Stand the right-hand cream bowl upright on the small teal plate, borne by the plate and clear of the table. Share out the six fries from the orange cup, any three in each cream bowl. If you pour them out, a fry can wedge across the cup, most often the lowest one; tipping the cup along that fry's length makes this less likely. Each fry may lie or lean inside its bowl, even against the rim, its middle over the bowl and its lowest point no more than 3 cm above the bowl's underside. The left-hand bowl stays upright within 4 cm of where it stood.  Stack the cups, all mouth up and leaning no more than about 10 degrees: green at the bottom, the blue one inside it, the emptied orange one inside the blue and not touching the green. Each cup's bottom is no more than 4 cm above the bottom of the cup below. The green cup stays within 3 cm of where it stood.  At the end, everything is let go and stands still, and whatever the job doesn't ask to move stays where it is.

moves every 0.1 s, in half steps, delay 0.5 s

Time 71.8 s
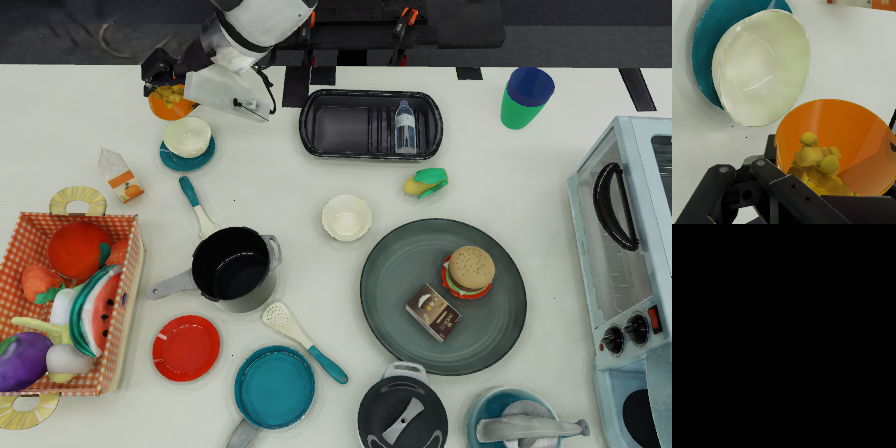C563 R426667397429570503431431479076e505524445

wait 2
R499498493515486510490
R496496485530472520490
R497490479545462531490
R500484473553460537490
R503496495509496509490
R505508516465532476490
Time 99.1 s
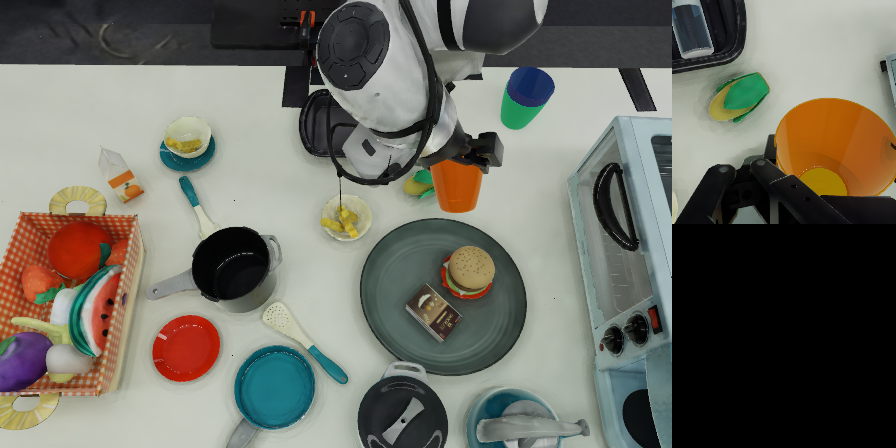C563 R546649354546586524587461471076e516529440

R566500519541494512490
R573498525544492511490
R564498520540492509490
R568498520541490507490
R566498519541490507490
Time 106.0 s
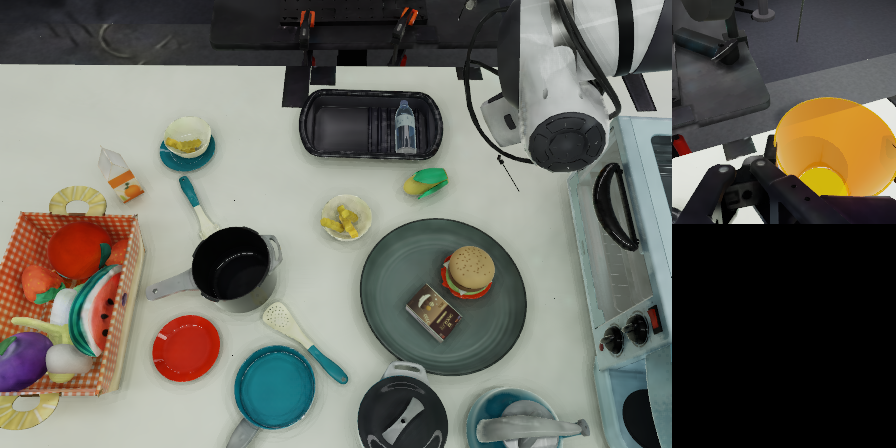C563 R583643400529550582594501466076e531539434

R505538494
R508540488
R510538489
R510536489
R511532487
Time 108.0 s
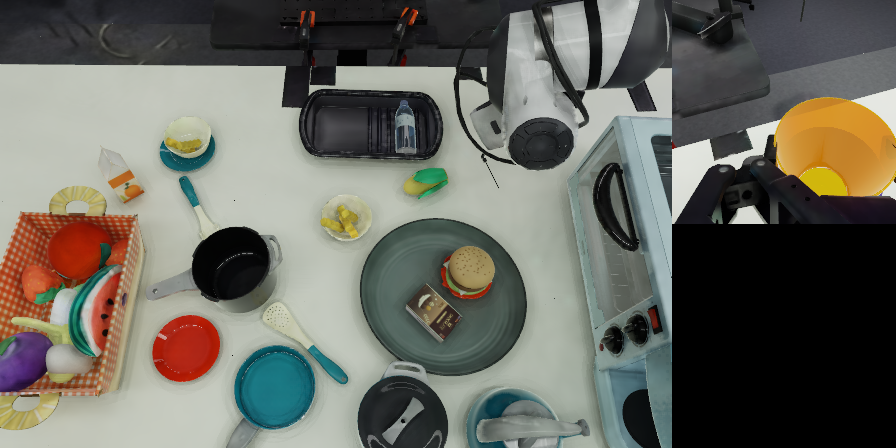C563 R585660409530551581594499466079e533541433

R496494504
R495496502
R495498502
R496498500
R496498500
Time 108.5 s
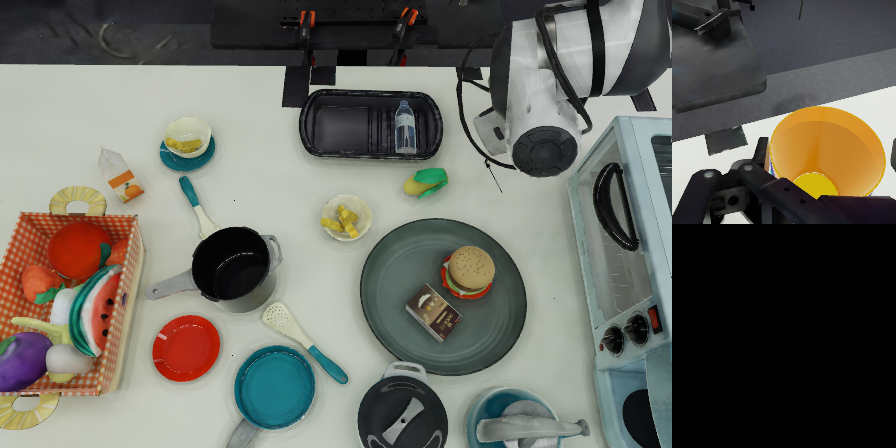C563 R586660408530550581594498467088e534543432

R496498500
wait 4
R490476488
R480454477
R459432448493502505500
R442420424487506509500
R428444420480512517487
R422472428478516522487
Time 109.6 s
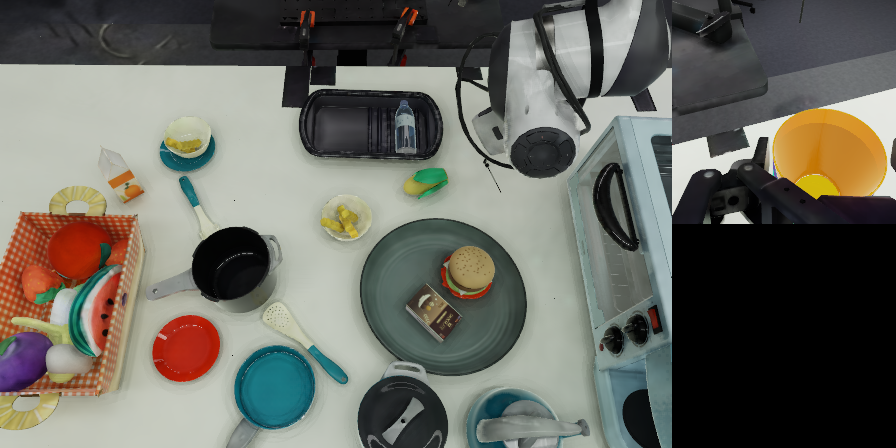C563 R585660408530550582594499466088e533542432

R426498443477516524490
R428518451476516526490
R429528454473518527491
R432528457474518525491
R430526456471518526488
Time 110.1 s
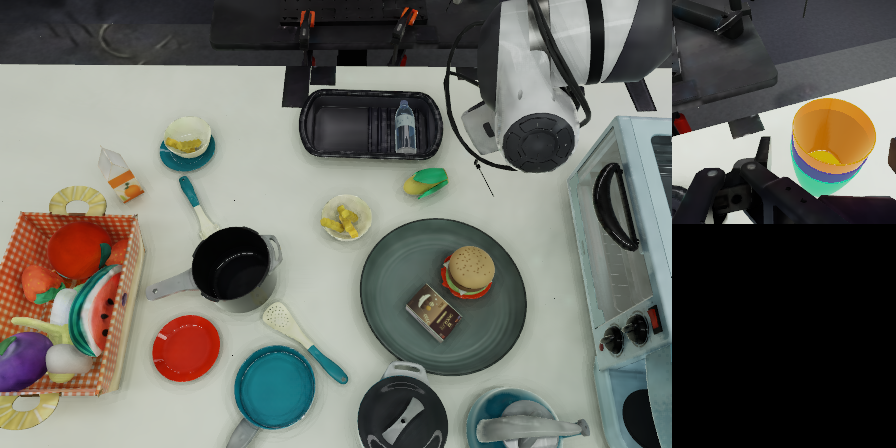C563 R576650397530556578594499465080e530538434

R427524455471518526491
R428520455471518526493
R428520455472518524491
R427520455471518523491
R427520455471518523494
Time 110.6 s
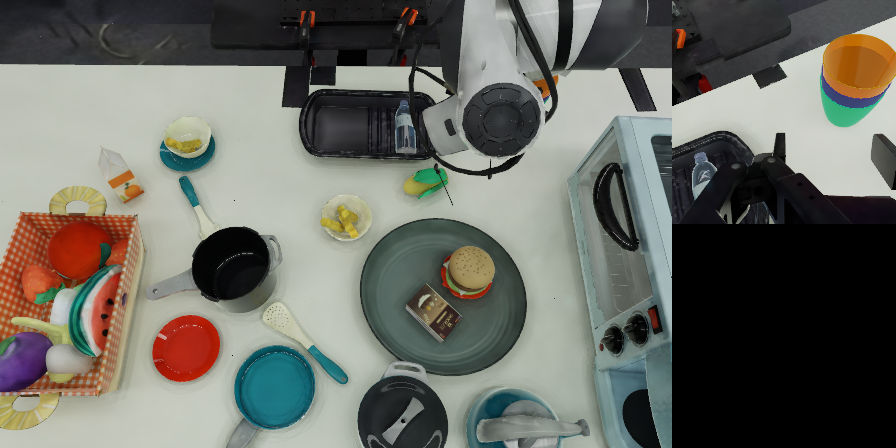C563 R562652386527570566590506456064e527534437

R427520455471518523493
R427520455471516523492
R425520454469516522494
R425520454469516522500
R425520454470516521500
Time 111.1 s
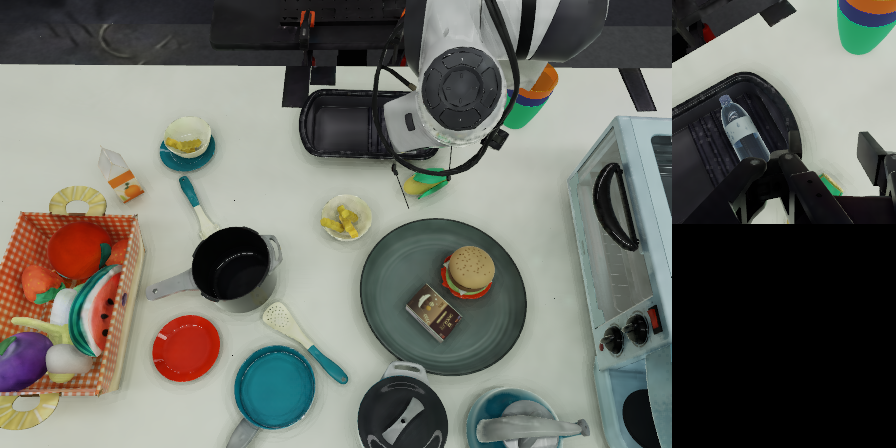C563 R547656376523583552584510447046e524531439

R425518454470516521500
R449514468477514515500
R449512468477512515495
R445514462475514514495
R436514457472514515500
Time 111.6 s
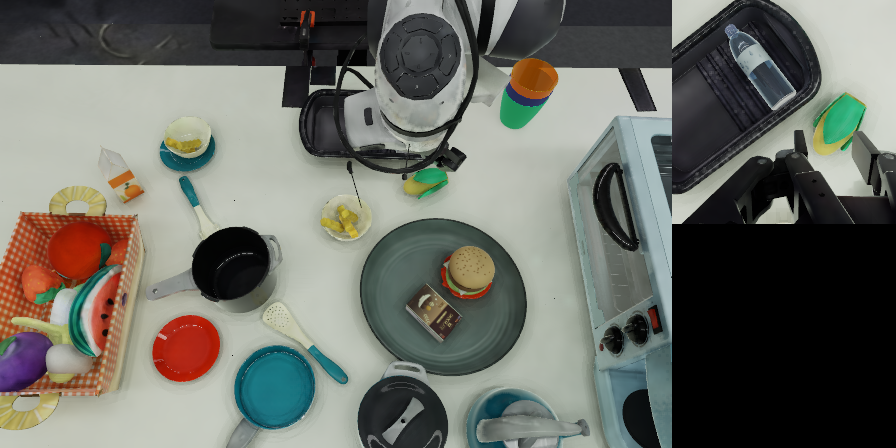C563 R531659366516592535577510438039e522528441

R447512467478512513500
R453512472480510513500
R461512474481508511500
R466512474481508511500
R469512478484508510500
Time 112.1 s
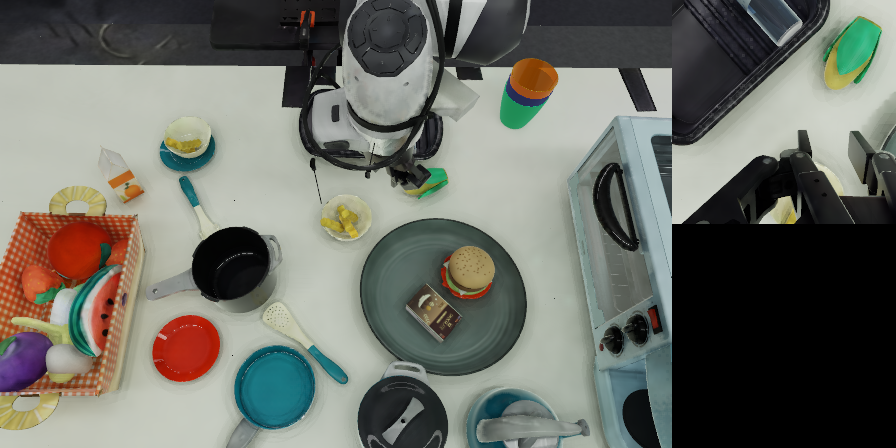C563 R519662357510598520572507431034e521528441

R471512481487506509500
R477512484489506508500
R480514486490506506500
R481514484490506506500
R481514484490504506500
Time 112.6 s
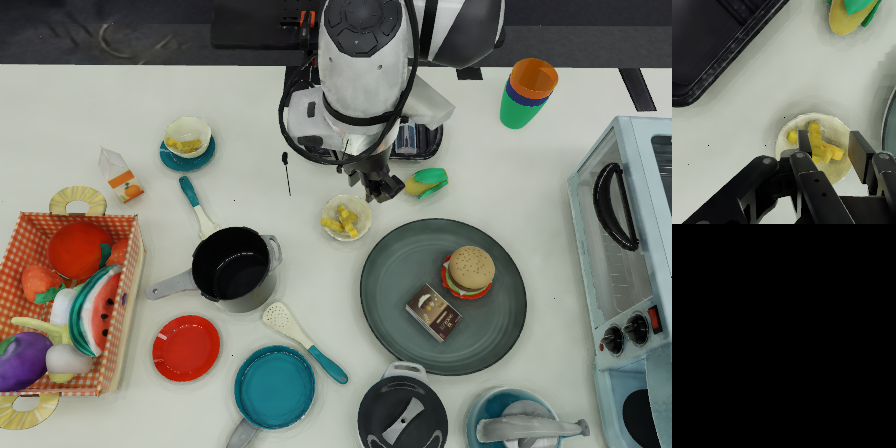C563 R510664351505600509568503427034e521528441

R481514484490504506500
R486514488493504505500
R490512493494504504500
R494512495496504504500
R496510496496504504500
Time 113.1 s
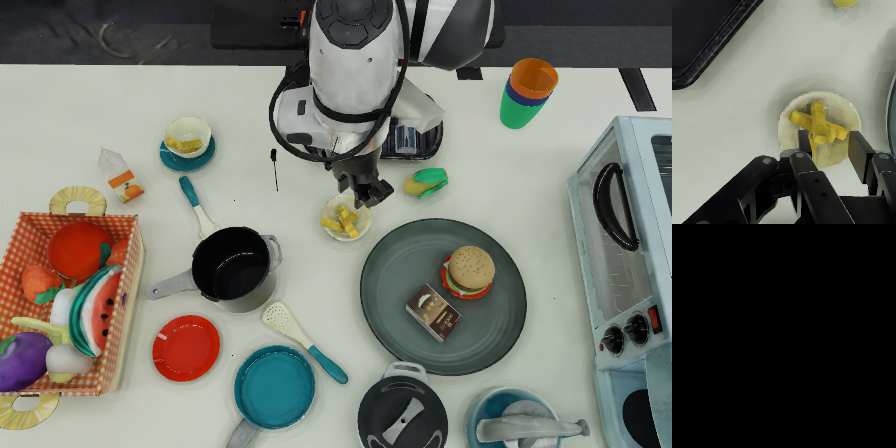C563 R506664349503600504567501425034e520528441

R496510496496504504500
R496510496496502503500
R497510496
R499508497
R501504498
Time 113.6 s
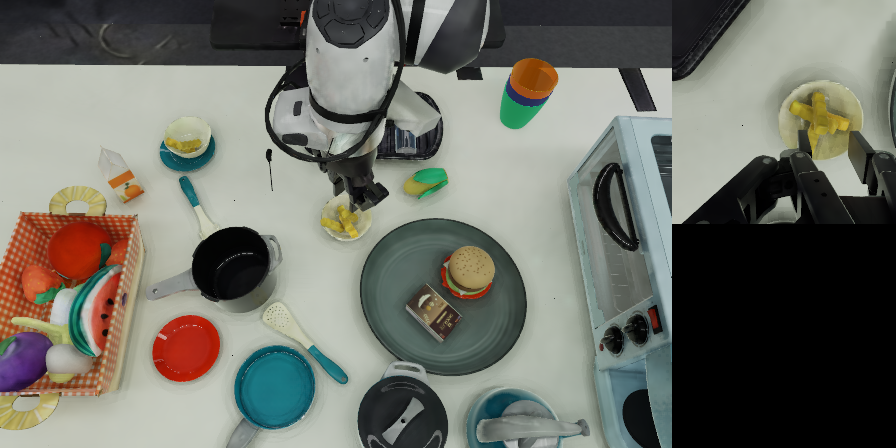C563 R505664348501600502566500425034e520528440

hold
hold
R504498500
R504498500
R504498500
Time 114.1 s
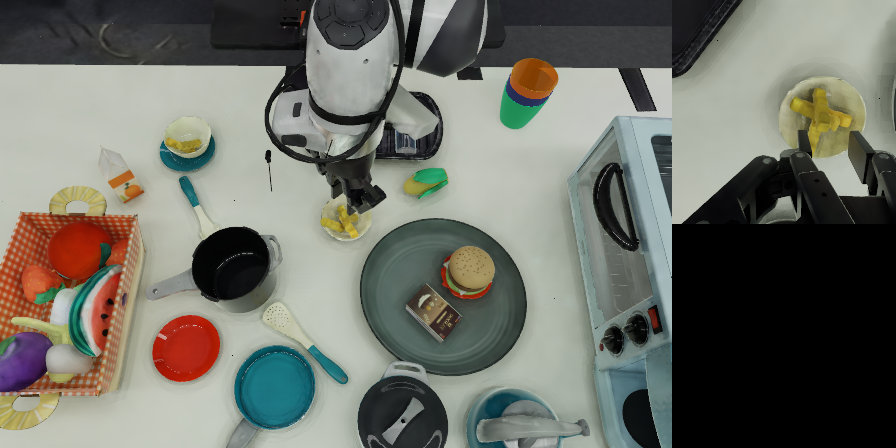C563 R504666347500600500565500424034e521529440

hold
hold
hold
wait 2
R502506501495500506500
R504514504490500511500
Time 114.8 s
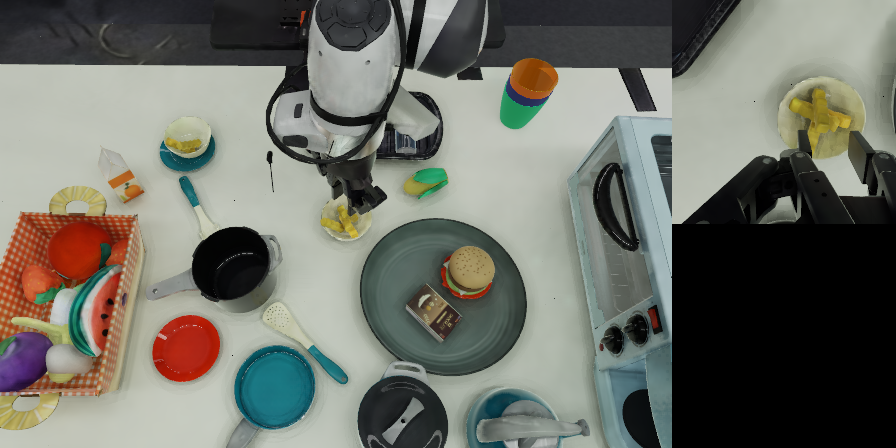C563 R504666347500600500565500424034e521529440

R509526509485500517500
R510538516483500521500
R504530515488500516500
R496532512492500512500
R488530505496502509500
R481522502496502507500
R480522499499502506500
R483522498
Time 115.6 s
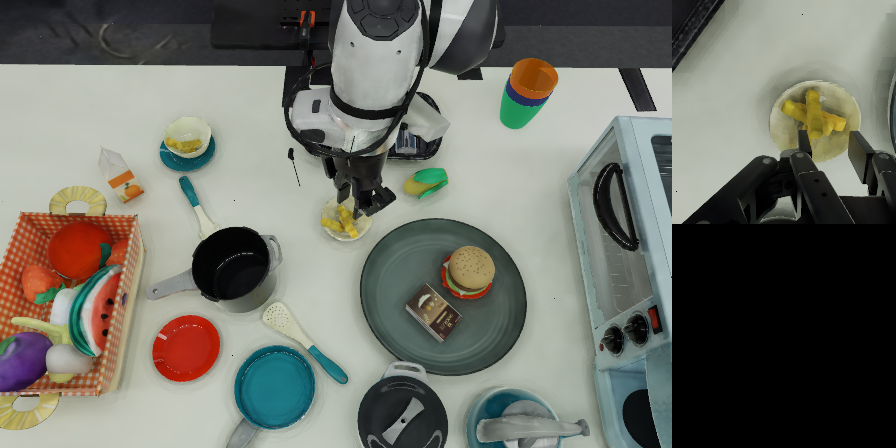C563 R507669347493599493565499424034e524529440

R486524497
R487520496
R487520494
R488520492
R490518493
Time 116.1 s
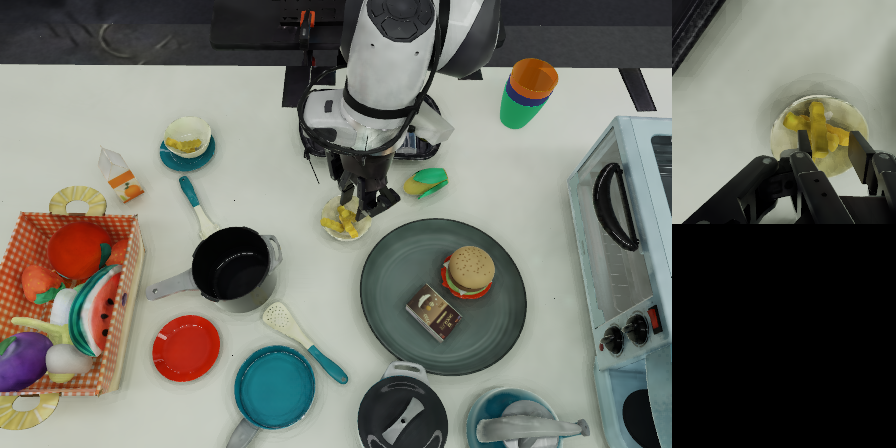C563 R507673348490599490565499424034e527531439

R491518491
R491514491
R492512489
R494510490
R494508490
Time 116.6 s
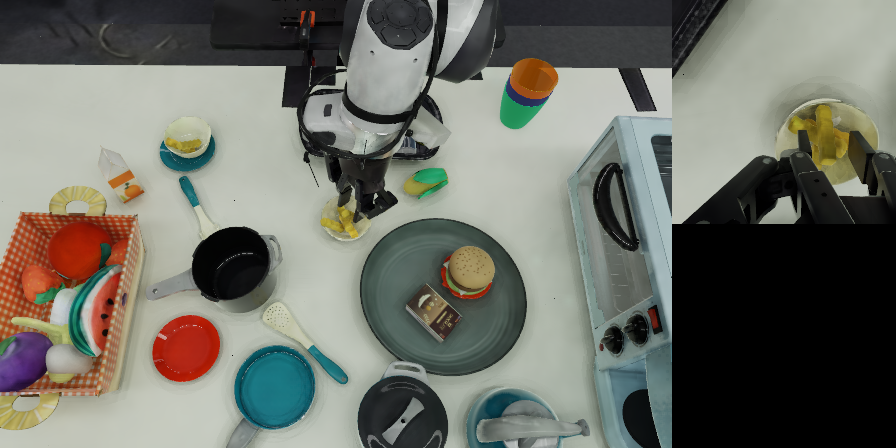C563 R506676349489599490565500424034e527532438

R494508490
R494508490
R494508490
R493506492
R494504495
R496502498
hold
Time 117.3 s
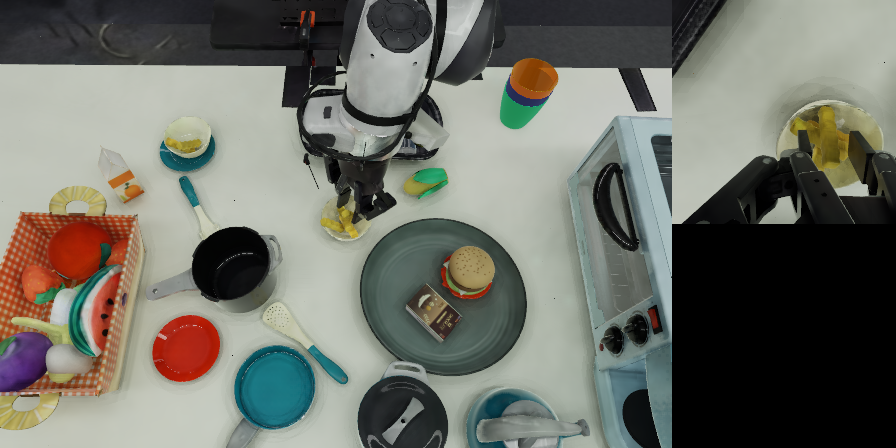C563 R506677349488599490565500424034e528533438

hold
hold
hold
hold
hold
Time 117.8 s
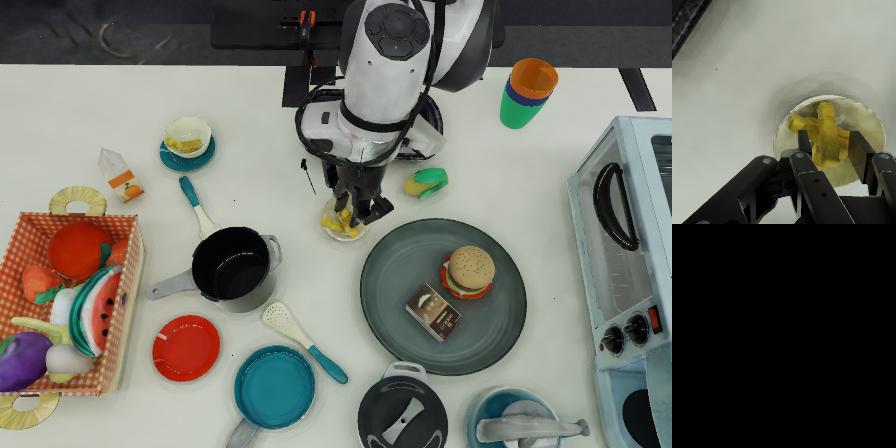C563 R505678348488599490564500423034e528534437

hold
hold
hold
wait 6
R502498501500500500466
R502498501500500500466
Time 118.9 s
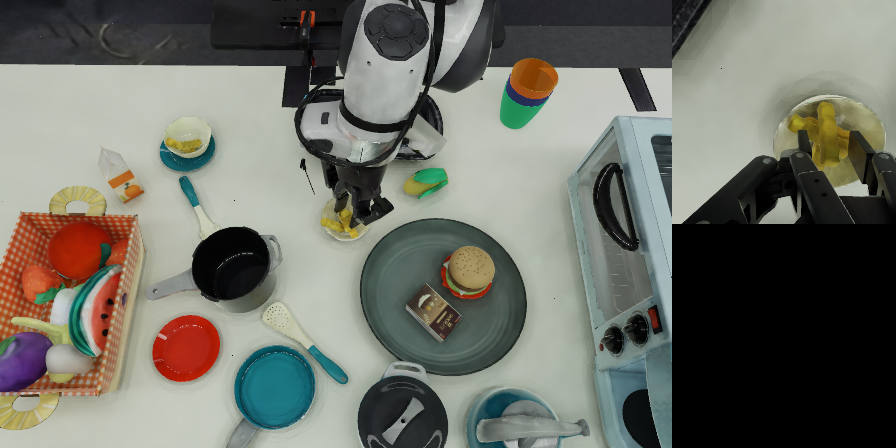C563 R505678348488599490565500424034e528534437

R502498501500500500469
R502498501500500500479
R502498501500500500489
R502498501500500500489
R501498503500500500489
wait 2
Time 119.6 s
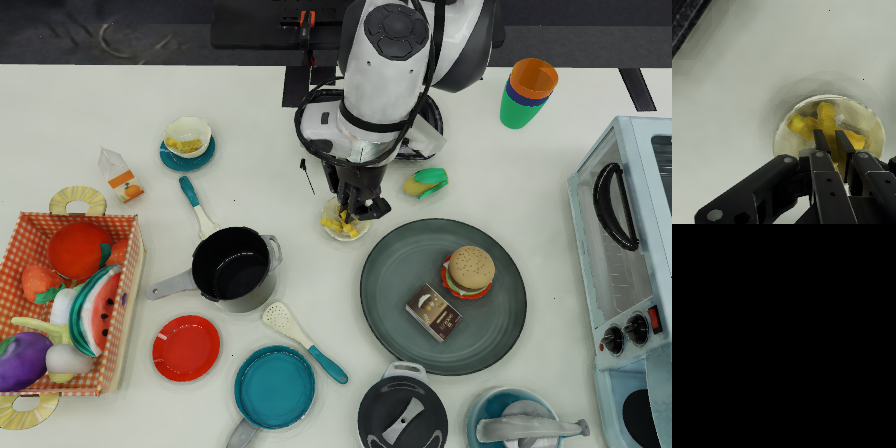C563 R505678348488599490565500424011e528534437

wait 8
R500482500
R500462500
R501432503
R501408507
R475418528506508496490
R449436544511516492490
R431458553512520490490
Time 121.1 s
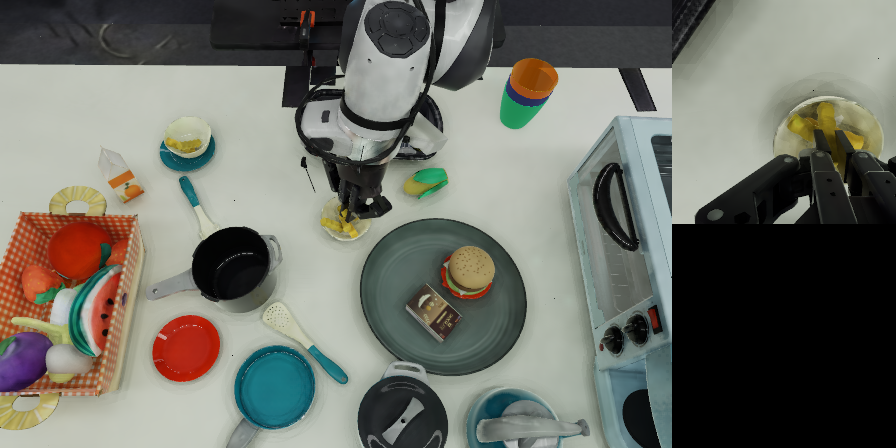C563 R505677348488599490565500424011e527533438

R418480557512524488490
R414492556513524487490
R414500556512524486490
R435500541511518487490
R436500540509518487490
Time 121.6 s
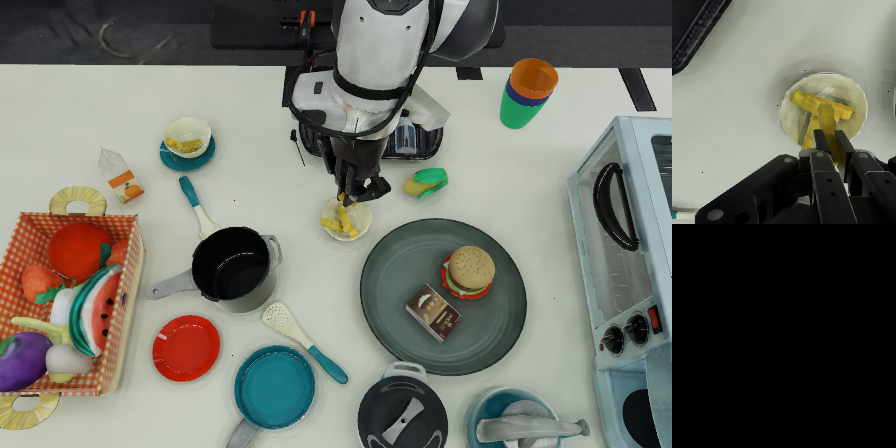C563 R503665349490599490563499422011e525526444

R436500540510520485490
R427500544509522482490
R439498537507518486490
R435498537507518486490
R434498539505520485490
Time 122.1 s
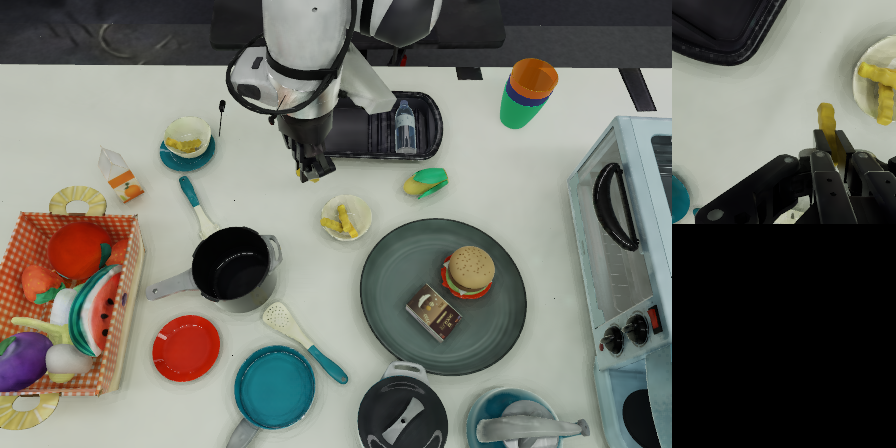C563 R487663359495600497551500414011e517523446

R428498542506522483490
R438498534505518485490
R435498537505518485490
R431498535506520483490
R423498538505522480490
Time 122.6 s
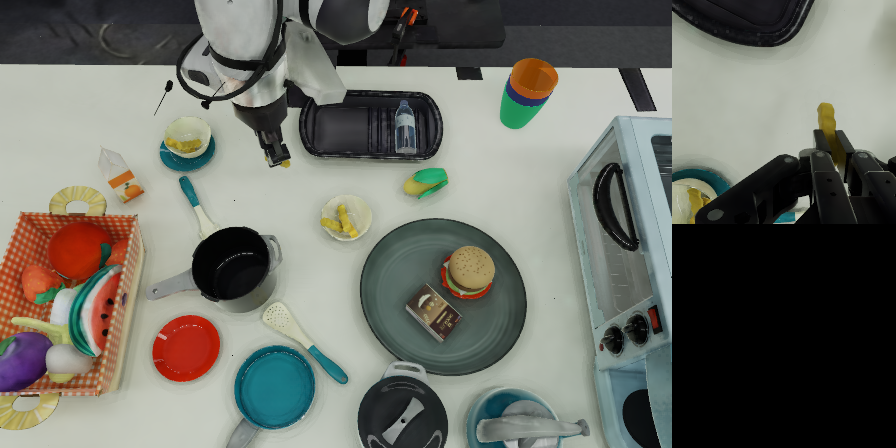C563 R475664366503600501540500408011e511523446

R433496527504518484490
R427496526504518484490
R425500525504520484490
R421502528504522484490
R427506522504518487490
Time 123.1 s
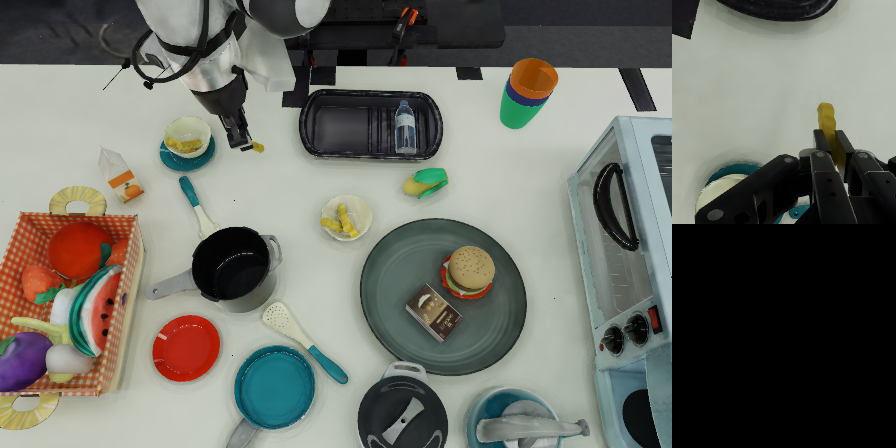C563 R463665375511599503528500404011e505522447

R430508519504516488490
R438512512504514488490
R445512508504512488490
R450514506504510491490
R453512504504508493490
